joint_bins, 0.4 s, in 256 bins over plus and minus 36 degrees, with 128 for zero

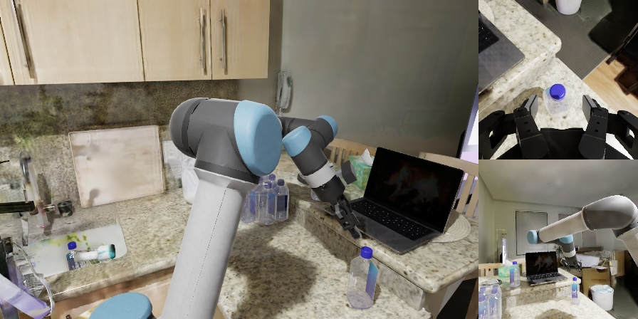R joints -354 -116 -75 116 -57 -116, 552 -213 460, 27 -52 -81, -89 -46 0, 56. Camera -174 -468 882, 70 65 -31, 68 -73 0

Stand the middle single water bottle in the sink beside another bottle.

125 119 130 130 129 135 169
